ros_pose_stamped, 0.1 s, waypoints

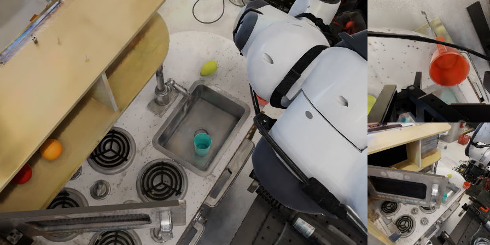R 468 -347 60, 6 12 -99, -88 48 1, 82. Camera 363 206 970, 23 -34 -91, -82 -57 0
pose: {position: {x: 0.4676, y: -0.3469, z: 0.0601}, orientation: {x: -0.510, y: 0.858, z: 0.036, w: 0.055}}
gripper: {position: 0.0821}

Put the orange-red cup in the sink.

pose: {position: {x: 0.4707, y: -0.3456, z: 0.0365}, orientation: {x: -0.510, y: 0.857, z: 0.035, w: 0.057}}
gripper: {position: 0.0809}
